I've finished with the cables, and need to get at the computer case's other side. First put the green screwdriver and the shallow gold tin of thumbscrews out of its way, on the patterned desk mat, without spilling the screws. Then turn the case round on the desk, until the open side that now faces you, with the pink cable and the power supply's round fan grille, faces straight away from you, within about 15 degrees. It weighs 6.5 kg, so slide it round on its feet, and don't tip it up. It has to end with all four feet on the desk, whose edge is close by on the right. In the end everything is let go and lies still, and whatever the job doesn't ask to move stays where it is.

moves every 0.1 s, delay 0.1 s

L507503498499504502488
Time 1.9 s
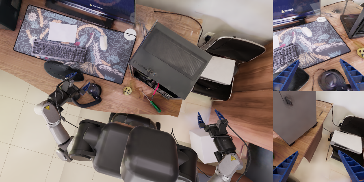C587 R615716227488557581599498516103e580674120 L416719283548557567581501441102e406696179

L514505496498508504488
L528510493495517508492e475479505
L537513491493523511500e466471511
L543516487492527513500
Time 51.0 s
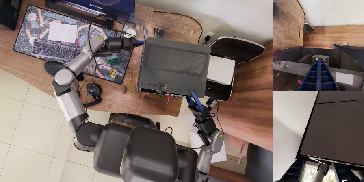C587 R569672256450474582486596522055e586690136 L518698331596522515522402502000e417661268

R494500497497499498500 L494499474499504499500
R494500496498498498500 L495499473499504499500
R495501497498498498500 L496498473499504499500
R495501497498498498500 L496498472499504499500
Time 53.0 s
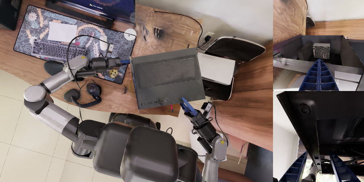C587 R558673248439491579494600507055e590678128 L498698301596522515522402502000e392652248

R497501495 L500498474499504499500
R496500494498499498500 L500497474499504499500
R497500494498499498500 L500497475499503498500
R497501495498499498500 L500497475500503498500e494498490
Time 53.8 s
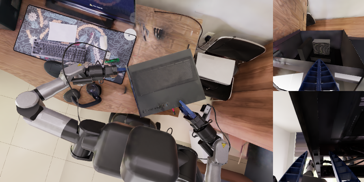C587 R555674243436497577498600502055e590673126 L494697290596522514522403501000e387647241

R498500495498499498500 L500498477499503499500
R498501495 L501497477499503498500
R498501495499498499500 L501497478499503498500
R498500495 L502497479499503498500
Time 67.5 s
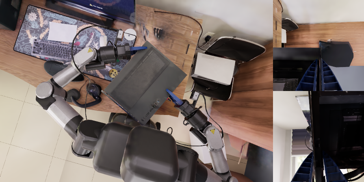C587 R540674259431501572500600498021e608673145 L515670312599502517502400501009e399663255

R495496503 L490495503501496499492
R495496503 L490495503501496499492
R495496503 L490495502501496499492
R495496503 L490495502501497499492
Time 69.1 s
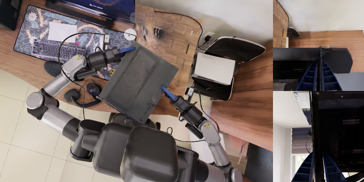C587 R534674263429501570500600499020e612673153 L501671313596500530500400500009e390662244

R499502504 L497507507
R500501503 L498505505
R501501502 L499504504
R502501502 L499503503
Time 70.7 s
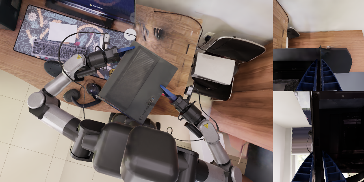C587 R533674264428501570500600499020e613673155 L501672314596500529500400500009e391664244

R499493505 L494500509
R499492506 L493499511
R501492506 L494499510
R504492506 L495499508
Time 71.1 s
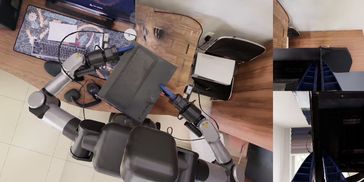C587 R532674265428502570501600498020e614672157 L500672315596500528500400500009e391664245

R506492506 L496499508
R509492508 L496499508
R512492510502500501490 L497499508
R515492513 L497500508500497501492
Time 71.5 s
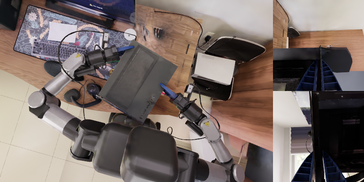C587 R534674266427502568501600498020e614672158 L500672315596500528500400500008e391664245

R500500500500500500490 L500500500500500500492
R500500500 L500500500
L495500500
L490500500
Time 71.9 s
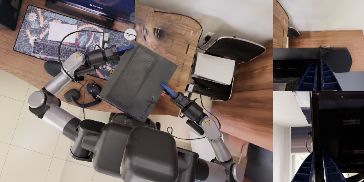C587 R534674266427502568501600498020e614673158 L500672315596500528500400500008e391664245

L491500501
L494500504
L493500504e498497497
R500497503 L492500507
R500500500 L500500500500500500492
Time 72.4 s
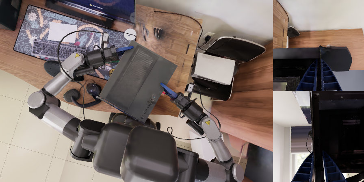C587 R533674266427502568501600498020e614673158 L499672314596500526500400499008e391664244

R500500500 L500500500
R501504497 L503500497
R501504497 L503500497
R500504498e499501498 L502500497
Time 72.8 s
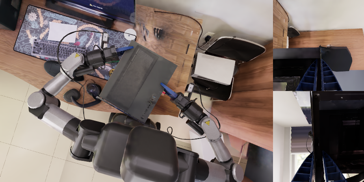C587 R534674266427501568501600499020e614673158 L499672314596500527500400499009e391663244

R500504498 L501501498
R500504498 L501501498
R499504498499499500526 L501501498500501500532
R499504498499499500526 L501501498500501500532
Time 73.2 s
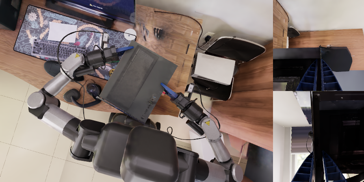C587 R534674266427501568501600499023e613673158 L499671314596499527500400499016e391663244

R500504499499500500522 L501503498500501500524
R501504500 L499509499499500501505
R500503500 L499508500
R500502500 L499506500
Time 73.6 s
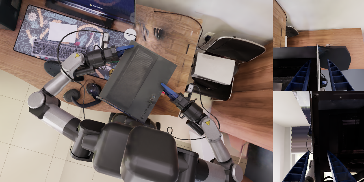C587 R534674266427501568500600499045e613674158 L500671313597499526499400499039e391664244

L499503501
R500501499500498500500 L500502500500502500500
R500501499500496500500 L501501499500505500500
R500499500501496500500 L503500499500511500500
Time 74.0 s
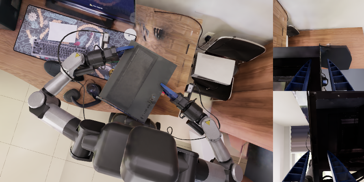C587 R534675265425502566501600498045e613674158 L500672313597499523499400499039e393664247

R500499499501495501500 L504500499500516501500
R500498499501497501500 L504499501500518501500
L504498501500519500500
L505499501500518500500
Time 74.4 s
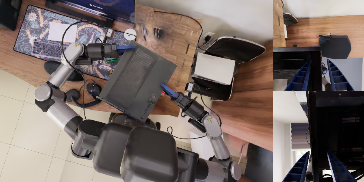C587 R534675265423501563500600499045e613675159 L501672312600500498500400500039e402665256

L505499500500517500500
L504498500500513500500
L504498501500508500500
L502499501500504500500
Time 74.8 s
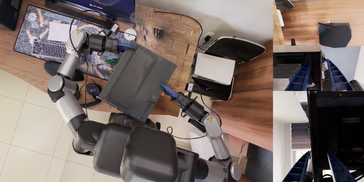C587 R534675265423501563500600499045e613676159 L502672312598500479500400500039e413666265

hold
hold
hold
hold
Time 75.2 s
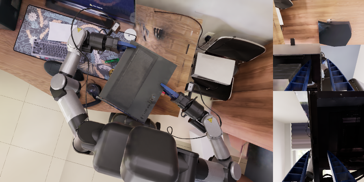C587 R534675265422501563500600499045e613676159 L502672312598500478500400500039e416666266

hold
hold
R500499500500500500460 L500500499500500500460
R500497500500500500460 L500500500500500500460
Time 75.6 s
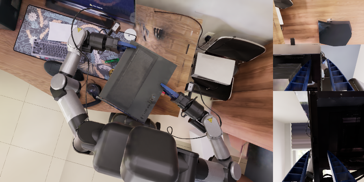C587 R534674265422500563500600499032e613675160 L502672312597500478500400500026e416666266

R500498500500500500469 L500500500500500500475
R500500500499500499482 L500500501500500500492
R500498501499500500482 L499500501500500500492
R499495501500500500482 L498500502500500500492
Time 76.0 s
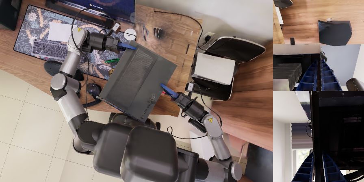C587 R534674265422501563500600499019e614675160 L502672312597500477500400500008e416666267

R499493503 L497500504
R498492504 L495499506
R498492506 L494499508
R498492506 L493500510
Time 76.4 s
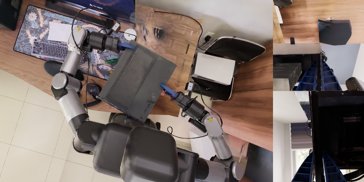C587 R533673266422502563501600498020e614674161 L501672312597500476500400500009e417666267

R500492506 L495500509500497500492
R503493506 L496500508500496501492
R506493507 L497500507500496501492
R507492507 L497499506500495500492
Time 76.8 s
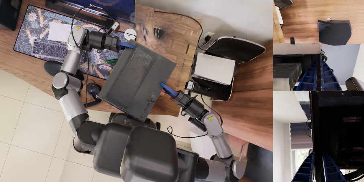C587 R533674267422502562501600498020e615674163 L501672313597500477500400500009e417665267

R509491509 L497499506500495500492e488495495
R512491511 L498500506500495500492e489494496
R515491514 L498500507500494500492
R500500500500500500490 L500500500500500500492
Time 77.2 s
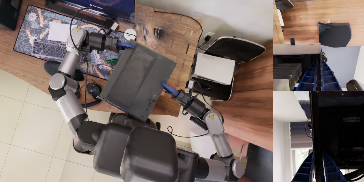C587 R534674267420502560501600498020e615674163 L501672314598500482500400500008e414665266

R500500500 L500500500500500500492
R495500496
R492500493
R492500493
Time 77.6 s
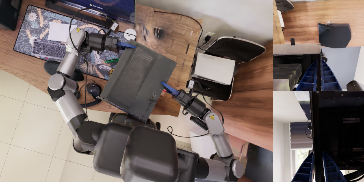C587 R534674268422502563501600498020e615674163 L501672314598500482500400500009e414664266

R492500493
R493500493500497501490
R493500493500497501490
R493500493499497500490
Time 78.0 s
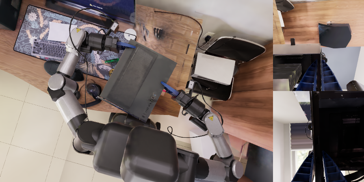C587 R534674268422502563501600499020e615674163 L501672314598500482500400500009e414664266

R493500493499497500490
R493500493499497500490
R493500493500497500490
R493500493
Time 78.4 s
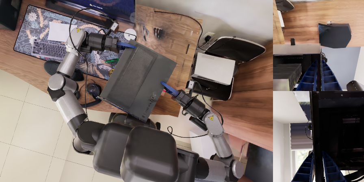C587 R534674268422502563501600498020e615674163 L501672314598500482500400500009e414664266

R493500493500497500526 L500500500500500500532
R493500493499497501526 L500500500500500500532
R495499497499499501522 L500500500500500500524
R501500502 L500499499500500500506
hold
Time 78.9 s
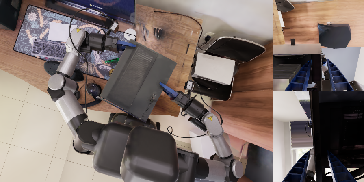C587 R532673266421502561500600498045e615674163 L501672314598500482500400500039e413664266

hold
hold
R499501498
R497501495501500500500
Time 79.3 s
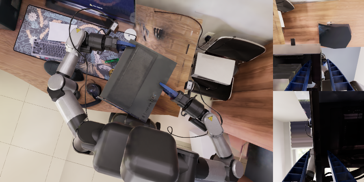C587 R532674266421502561501600497045e614674162 L501672314598500482500400500039e413664265

R492500490501499500500
R489499487501499501500
R491499488
R494499491501499501500
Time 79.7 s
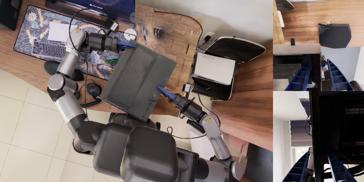C587 R529674261420501560501600499045e614674160 L501672314598500482500400500039e413664265

R497499496
hold
hold
hold
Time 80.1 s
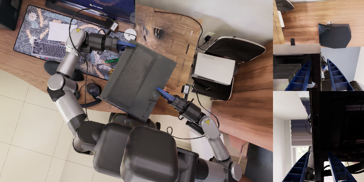C587 R528674260420501559500600500045e613675159 L501672314598500482500400500039e413664265

R500499500500500501460 L500500501500500500460
R500500500500500501460 L500500501500500500460
R500500500500500500469 L500500500500500500474
R500499500500500500482 L501500499500501500492
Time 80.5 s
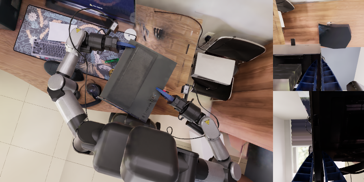C587 R528674260420500559500600500019e613675159 L501672314598500483500400500009e413664265

R500500500500500500482 L501500499500501500492
R500500500500500500482 L500500499500500500492
R501498502 L500501501
R501497504 L499501503
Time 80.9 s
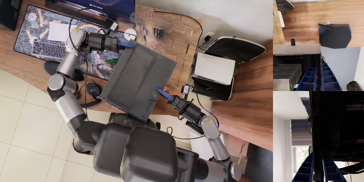C587 R528674260419500559500600500019e613675159 L501672314598500482500400500009e414664266

R502497505 L499502505
R503496507 L498503507
R504495508 L498503508
R504495508 L497503508
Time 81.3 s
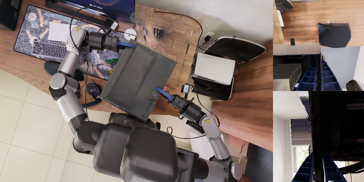C587 R528674261419501558500600499019e614675160 L501672315598500481500400500009e416665267

R505495508 L497504507
R506495507 L497504507
R508496508 L498504506500496501492
R510496509 L498504506500495501492
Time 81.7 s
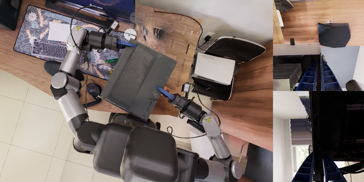C587 R529673262418501558501600499019e614675161 L501672315598500481500400500009e416665267

R512495511 L498504507500495501492
R513495512501503501490 L498504507500495500492
R514495513501503501490 L498504508500495501492
R514495513501503501490 L497504507500495501492
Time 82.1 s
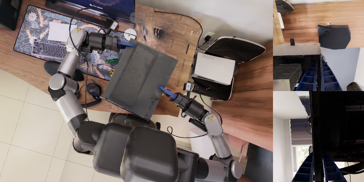C587 R531673263418501558500600498019e614675162 L502672315599499485499400500009e414665265

R515495513501503500490 L497504507500495501492
R515495514501503500490 L497504507500495501492
R515495514 L497504508500494501492
R515495514502503501490 L497504508500494501492
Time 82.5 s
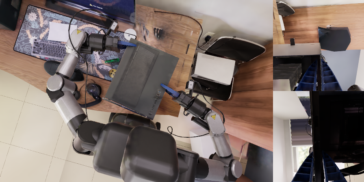C587 R535673266418501558500600498019e614675163 L503672316599500489500400500009e411665264

R515495514502503501490 L496504507500495501492
R514495514 L496504507500495501492
R515495515 L496504508500495501492
R514495514 L496504508500495501492
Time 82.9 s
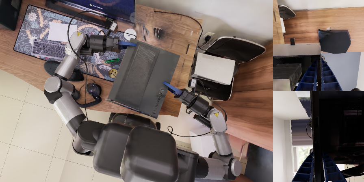C587 R538673269419501558500600499019e614676165 L503672316600500492500400500009e409665262

R513495513 L496504508500494501492
R513494514 L496504508500494500492
R513494514 L496504508500494500492
R512494514 L496505508500495501492
